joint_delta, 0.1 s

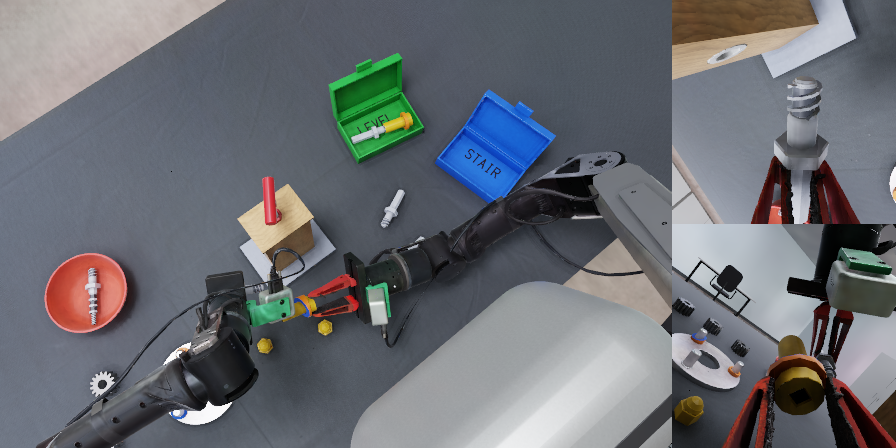R joints -13 145 -72 -37 28 -58, 320 21 125, 30 93 23, 67 -37 64, 25. L joints -24 145 -46 48 85 22, 412 115 142, 46 -19 -87, -73 47 -49, 14. Camera 222 61 919, 21 -17 -96, -63 -77 0

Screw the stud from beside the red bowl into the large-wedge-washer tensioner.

R480493519598519216481 L503511507506502511486
